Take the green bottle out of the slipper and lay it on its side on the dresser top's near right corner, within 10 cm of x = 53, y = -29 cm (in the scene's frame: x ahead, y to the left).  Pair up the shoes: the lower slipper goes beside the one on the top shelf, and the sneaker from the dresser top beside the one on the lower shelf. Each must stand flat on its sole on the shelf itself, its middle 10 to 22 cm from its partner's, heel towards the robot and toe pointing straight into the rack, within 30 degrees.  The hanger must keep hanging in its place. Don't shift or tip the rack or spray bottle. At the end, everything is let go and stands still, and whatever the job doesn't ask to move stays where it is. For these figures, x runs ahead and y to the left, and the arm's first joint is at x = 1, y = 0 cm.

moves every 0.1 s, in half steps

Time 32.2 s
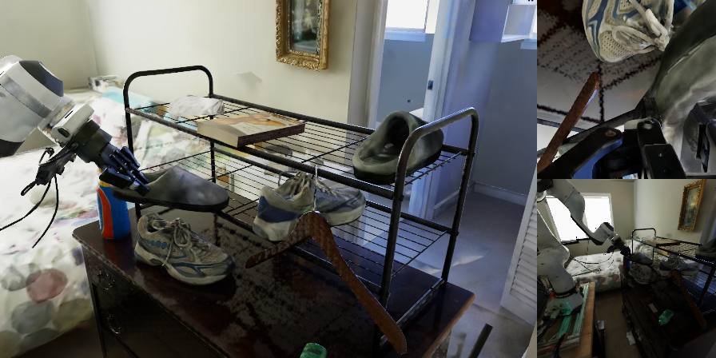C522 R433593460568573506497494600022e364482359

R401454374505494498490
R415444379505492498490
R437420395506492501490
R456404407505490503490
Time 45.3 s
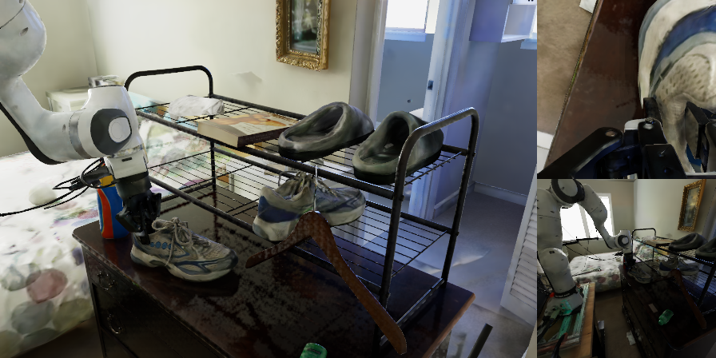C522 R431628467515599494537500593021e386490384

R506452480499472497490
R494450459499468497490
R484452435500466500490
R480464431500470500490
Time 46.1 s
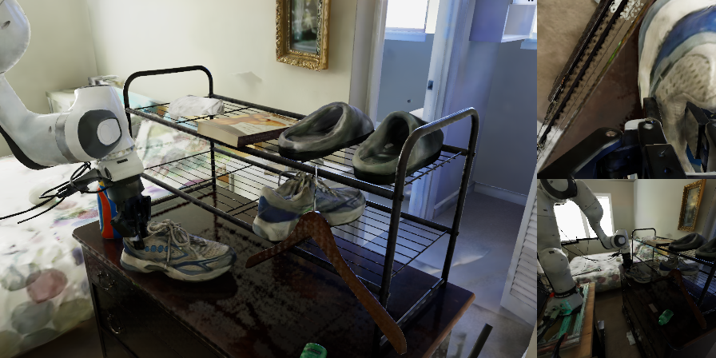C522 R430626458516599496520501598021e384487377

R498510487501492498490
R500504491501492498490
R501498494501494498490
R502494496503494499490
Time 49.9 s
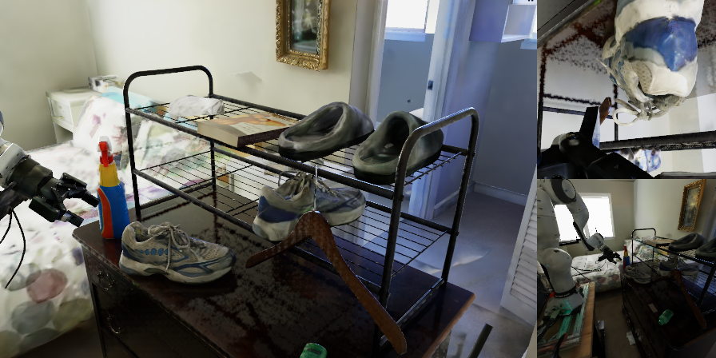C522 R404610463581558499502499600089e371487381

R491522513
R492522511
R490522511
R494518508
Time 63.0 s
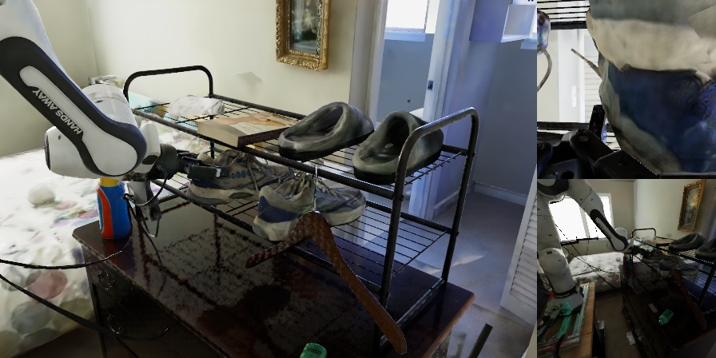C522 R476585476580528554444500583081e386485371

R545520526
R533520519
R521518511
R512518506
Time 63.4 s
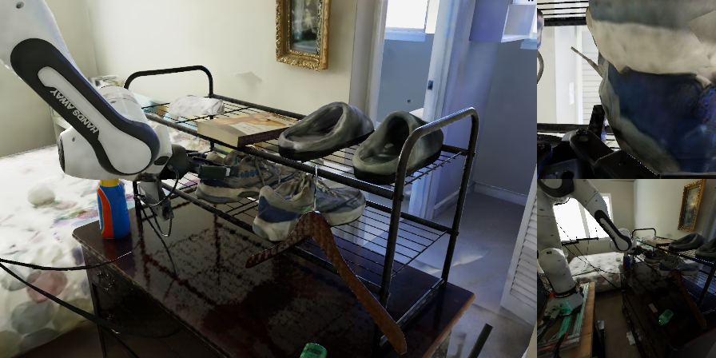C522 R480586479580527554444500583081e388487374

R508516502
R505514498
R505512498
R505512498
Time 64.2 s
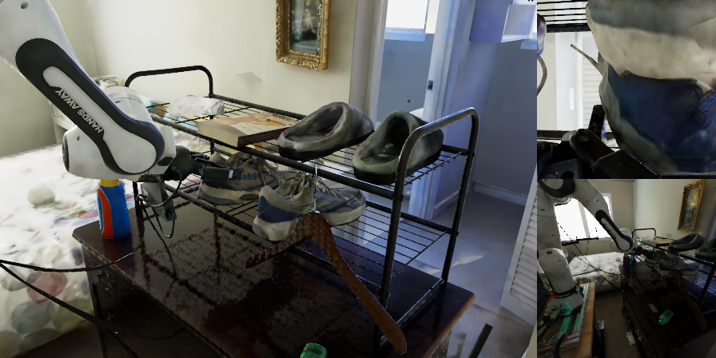C522 R481587478579529554444500583081e388487375

R496504503
R496504503
R496504503
R496504503
R496504503
R496504503
R497504501
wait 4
R500510500
R500518500
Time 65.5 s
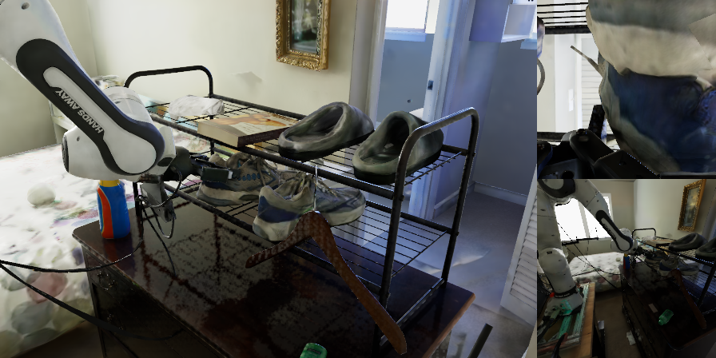C522 R481588479579530554444500583081e388487376

R500518500
R500516500
R503510499501500498514
R504506497501500498508
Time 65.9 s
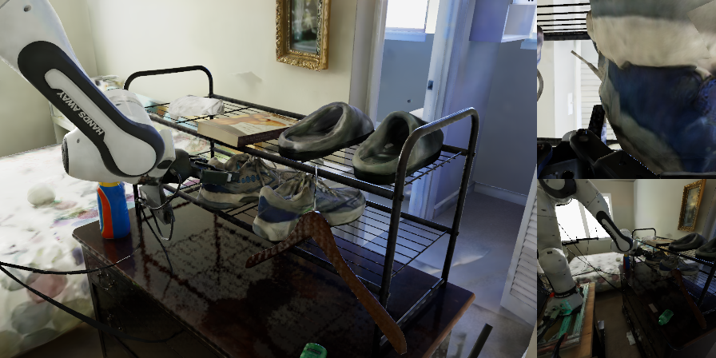C522 R480590479579530554443500582084e389487376

R504504497501500498508
R504504497
R490498485
R473490474
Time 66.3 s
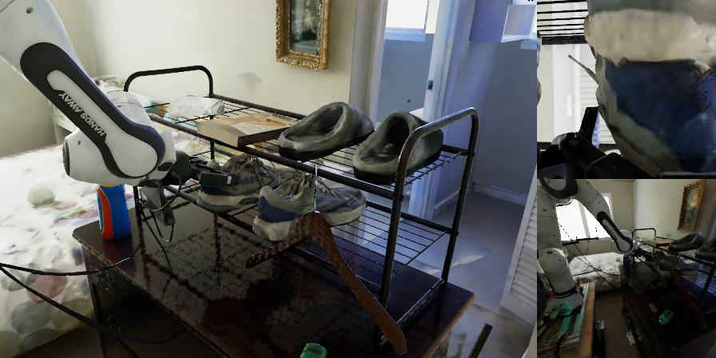C522 R480591479578531554443500582089e389488377

R452484459
R431478446
R418470437
R412464431
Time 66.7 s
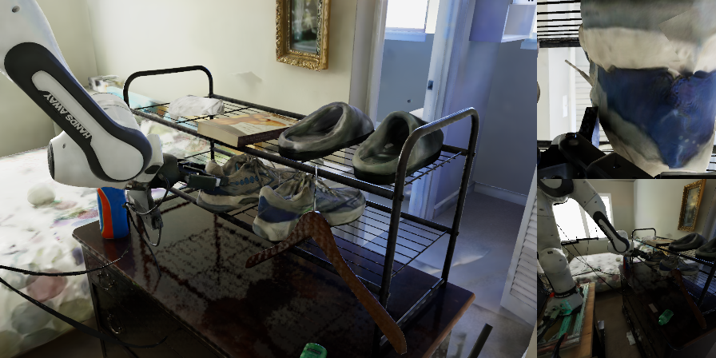C522 R472591476577531556442499581089e386486373

R404458429496516507500
R399456429488526514500
R396452436483530520500
R393452442480530526500
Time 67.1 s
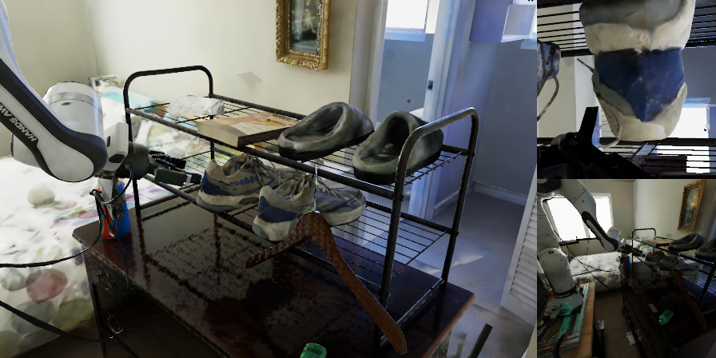C522 R460587471581538545452497588089e380483363

R408462447481524524500
R426470452483518520500
R452482457487510511500
R474492459490506506500
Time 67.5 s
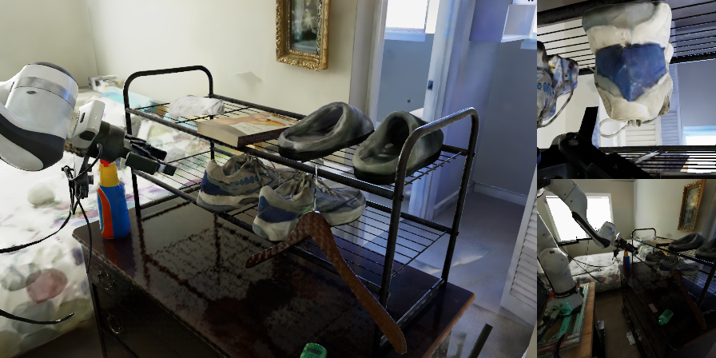C522 R450582469580548536460496592089e376482355

R487498464490504502500
R493500467490504502500
R492500471491502500500
R492498471493502501500
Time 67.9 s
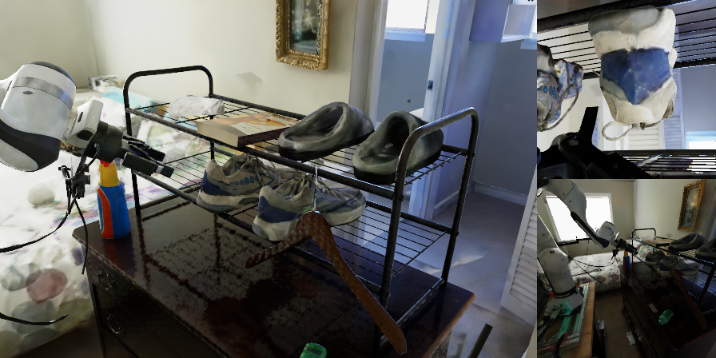C522 R449583467580549535461498592089e375482354

R495496475494502499500
R497494480
R498494487
R500496496
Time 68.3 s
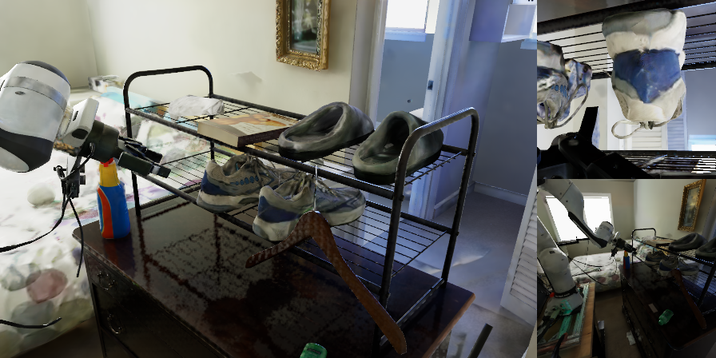C522 R448582464580550533462500592089e374481351

hold
R503502504
R503502504
R503504504
R503504504
R503504504
R502504505
R502504505
R502504505
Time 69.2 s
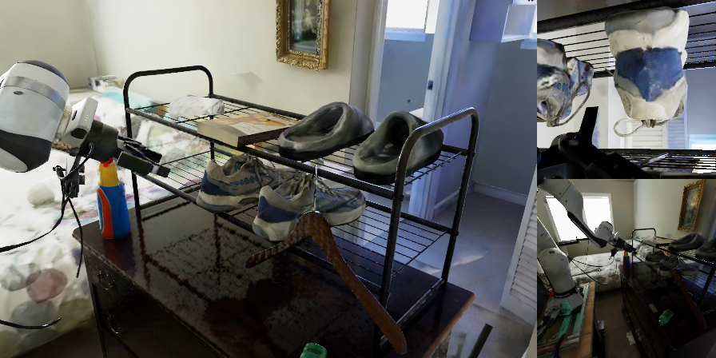C522 R448582464580550533462500592089e374481351

R502502505
R502500505
R502498505
R502498505
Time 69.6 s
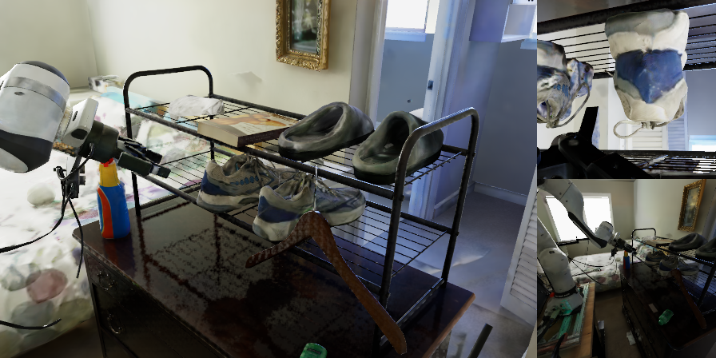C522 R448582464580550533462500592089e374481351

R500500504
hold
hold
hold
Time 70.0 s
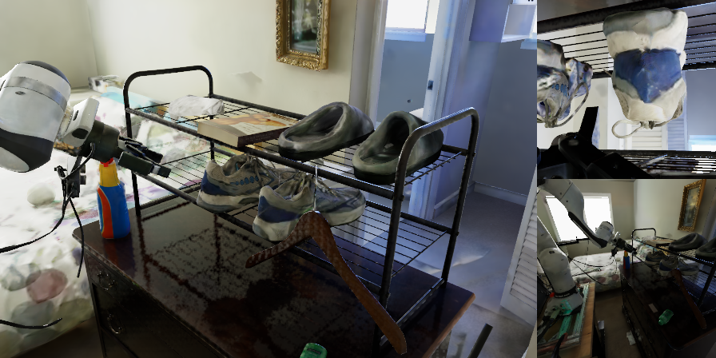C522 R448582465580550533462500592089e374481351

hold
hold
hold
hold
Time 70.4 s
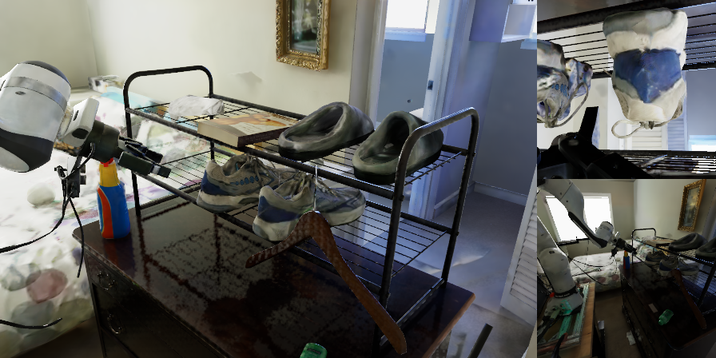C522 R448582465580550533462500592089e374481351

hold
hold
hold
hold
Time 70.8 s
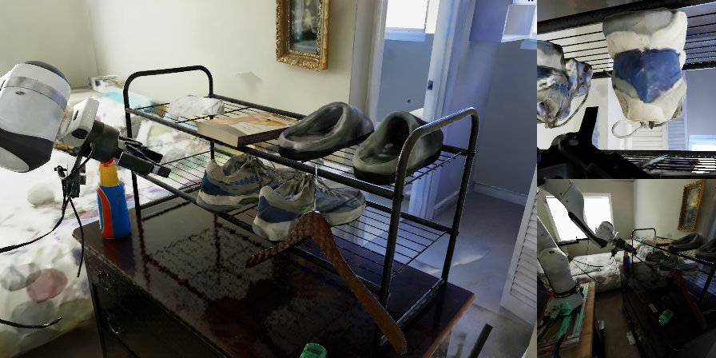C522 R448582465580550533462500593089e374481351

hold
hold
hold
hold
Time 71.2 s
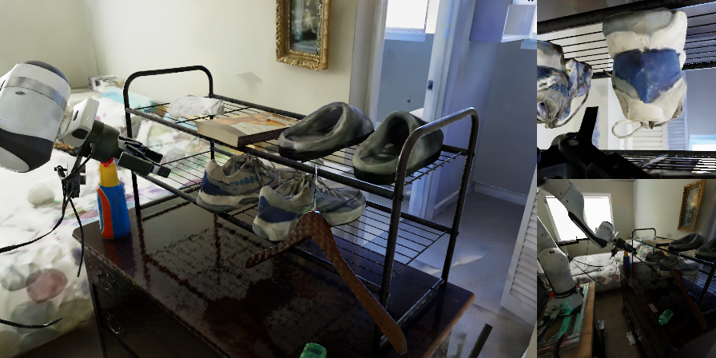C522 R448582465580550533462500593089e374481351

done
